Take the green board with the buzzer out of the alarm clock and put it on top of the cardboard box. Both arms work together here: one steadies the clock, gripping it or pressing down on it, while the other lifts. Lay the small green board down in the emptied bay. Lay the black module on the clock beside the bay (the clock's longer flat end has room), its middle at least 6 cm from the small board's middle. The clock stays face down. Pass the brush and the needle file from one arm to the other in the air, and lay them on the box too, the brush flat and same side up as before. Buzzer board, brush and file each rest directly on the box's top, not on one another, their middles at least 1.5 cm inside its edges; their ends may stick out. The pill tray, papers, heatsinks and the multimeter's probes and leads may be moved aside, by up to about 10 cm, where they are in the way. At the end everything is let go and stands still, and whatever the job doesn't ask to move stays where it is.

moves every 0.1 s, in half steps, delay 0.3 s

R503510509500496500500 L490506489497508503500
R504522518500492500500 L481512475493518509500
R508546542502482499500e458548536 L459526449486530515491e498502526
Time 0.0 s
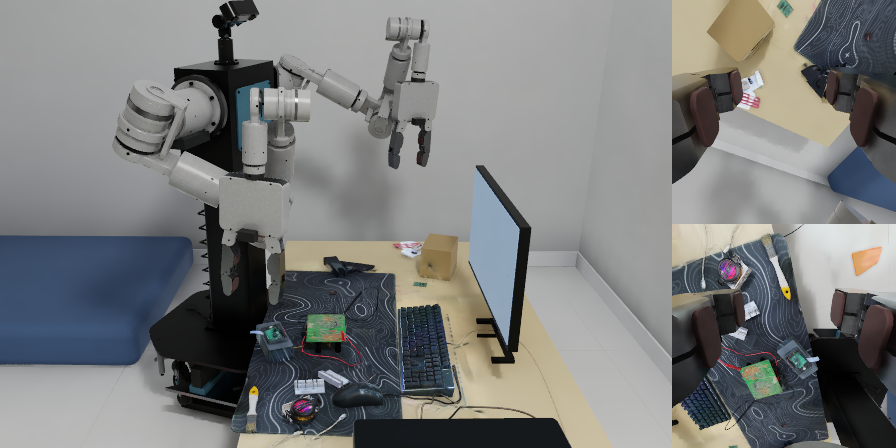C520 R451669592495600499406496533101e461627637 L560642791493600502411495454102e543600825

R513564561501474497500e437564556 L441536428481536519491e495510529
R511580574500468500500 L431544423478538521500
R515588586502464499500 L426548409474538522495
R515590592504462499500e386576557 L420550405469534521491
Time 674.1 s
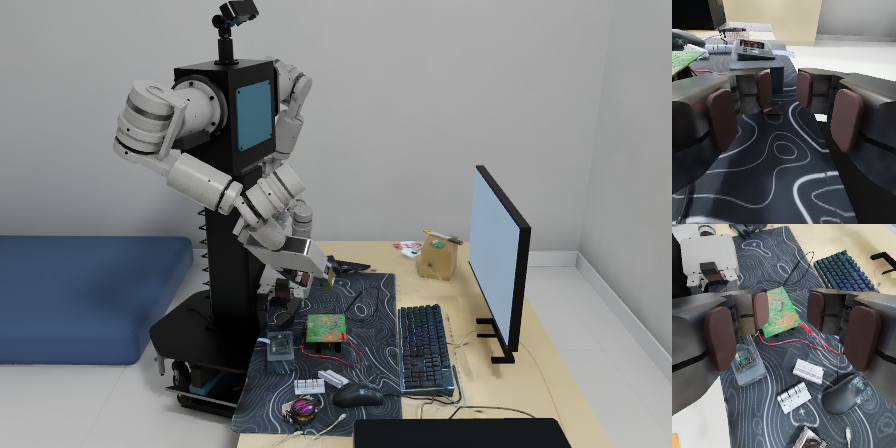C520 R488675622527567570592503461050e463623622 L453731665487525404401498513037e446666841

hold
hold
hold
hold
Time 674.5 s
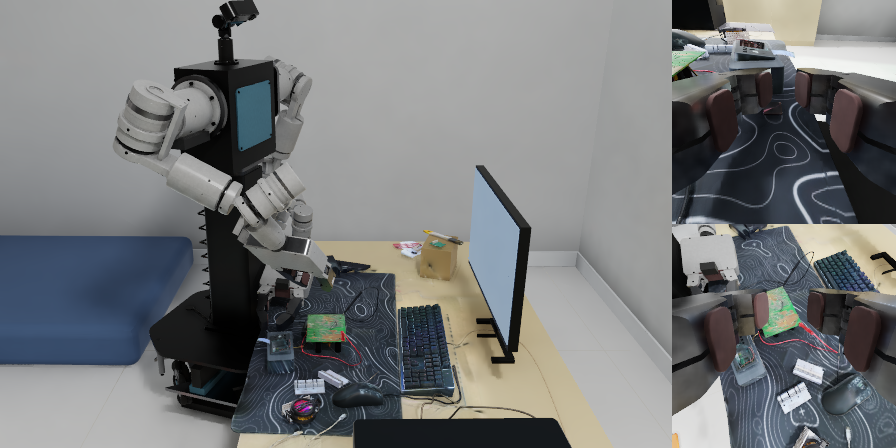C520 R488675622527567570592503461050e463623622 L453731665487525404401498513037e446666841

hold
hold
hold
hold
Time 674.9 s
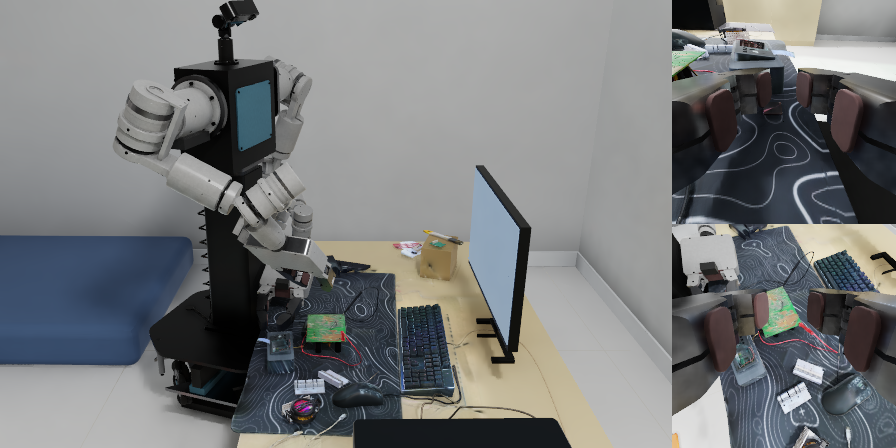C520 R488675622527567570592503461050e463623622 L453731665487525404401498513038e446666841

hold
hold
hold
hold
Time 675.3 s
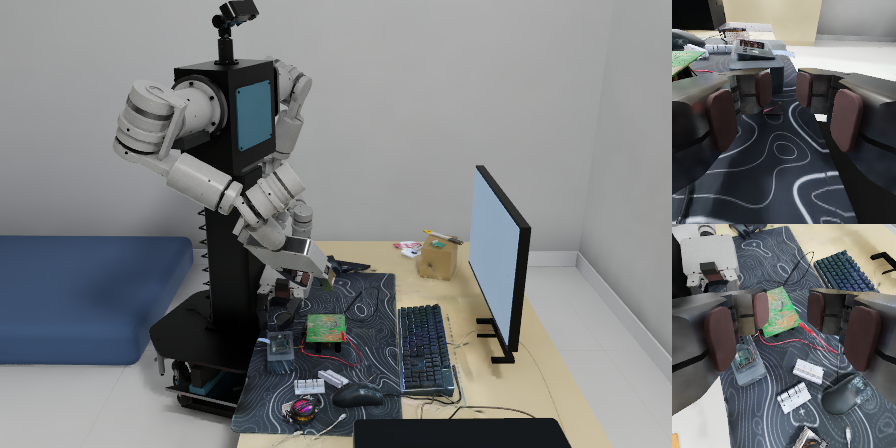C520 R488675622527567570592503461050e463623622 L453731665487525404401498513037e446666841

hold
hold
hold
hold
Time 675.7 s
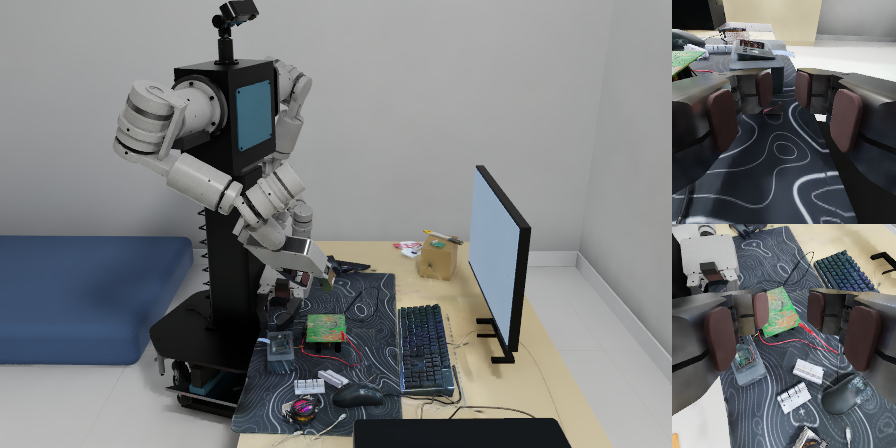C520 R488675622527567570592503461050e463623622 L453731665487525404401498513037e446666841

hold
hold
hold
hold
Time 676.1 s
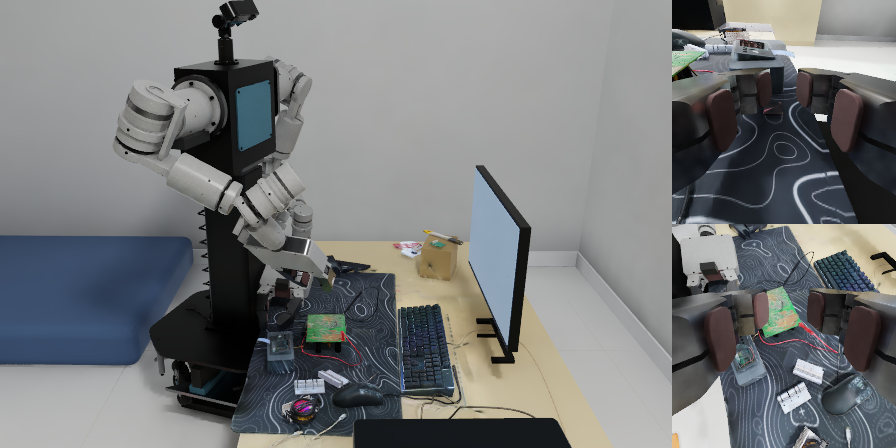C520 R488675622527567570592503461050e463623622 L453731665487525404401498513038e446666841

hold
hold
hold
hold
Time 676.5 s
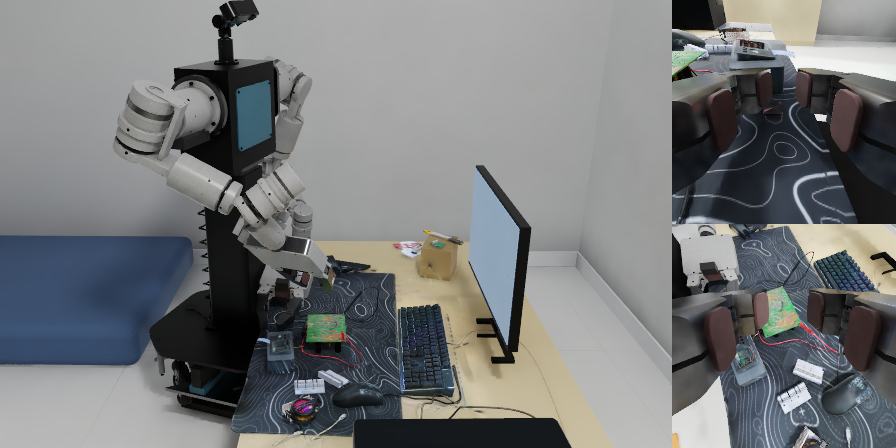C520 R488675622527567570592503461050e463623622 L453731665487525404401498513037e446666841

hold
hold
hold
hold
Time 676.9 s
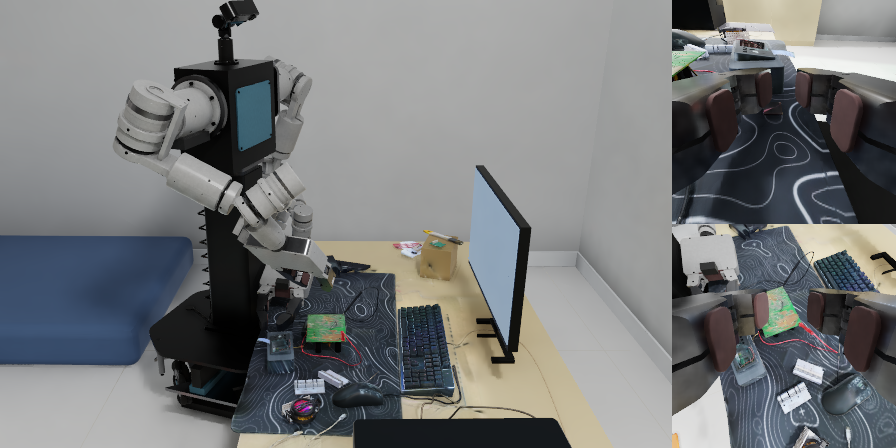C520 R488675622527567570592503461050e463623622 L453731665487525404401498513037e446666841

hold
hold
hold
hold
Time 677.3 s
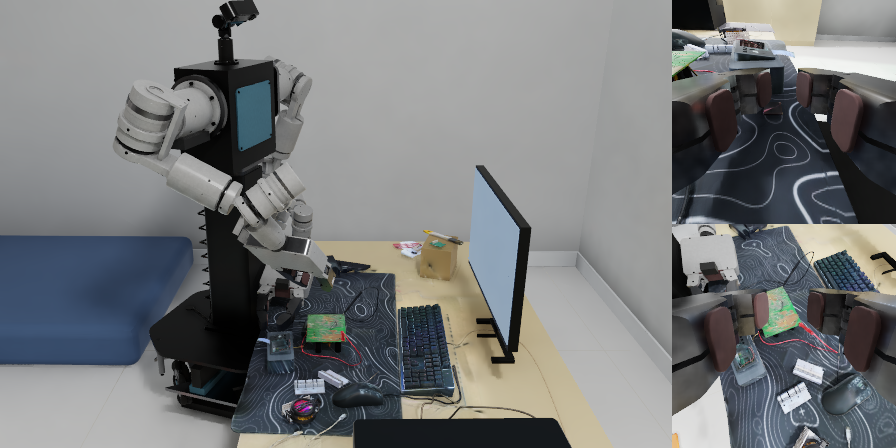C520 R488675622527567570592503461050e463623622 L453731665487525404401498513037e446666841

hold
hold
hold
hold
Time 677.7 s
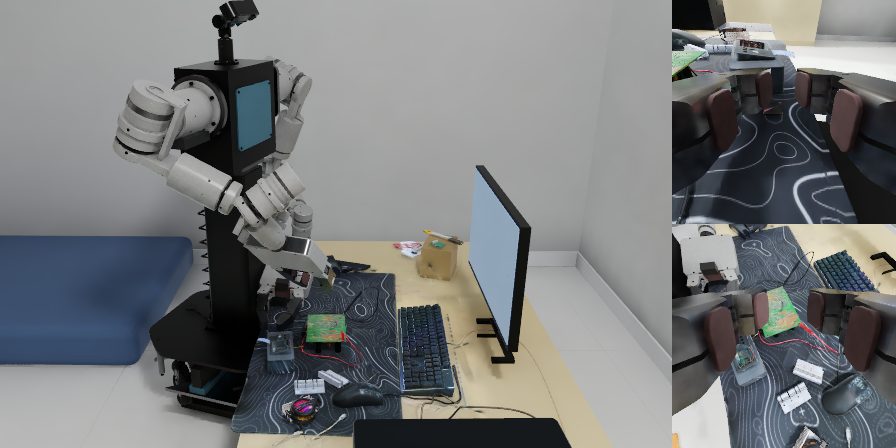C520 R488675622527567570592503461050e463623622 L453731665487525404401498513037e446666841

hold
hold
hold
hold
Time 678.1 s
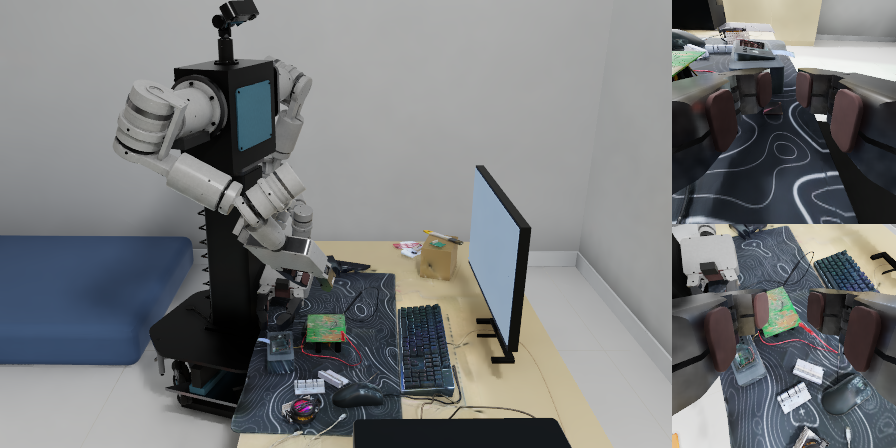C520 R488675622527567570592503461050e463623622 L453731665487525404401498513038e446666841

hold
hold
hold
hold
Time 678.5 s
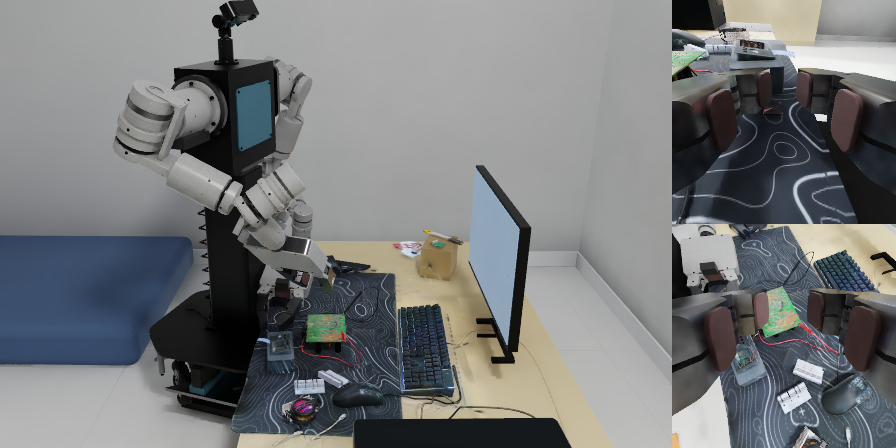C520 R488675622527567570592503461050e463623622 L453731665487525404401498513037e446666841

hold
hold
hold
L502502499497498499506
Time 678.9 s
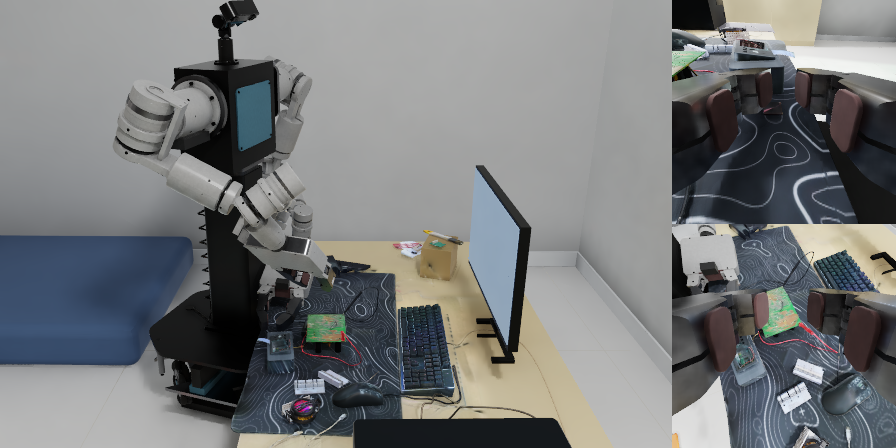C520 R488675622527567570592503461050e463623622 L453731665487525404401498513037e446666840

L505502496495498498508
L507504495494498500500
L509504495493498498500
L511506494493496498500
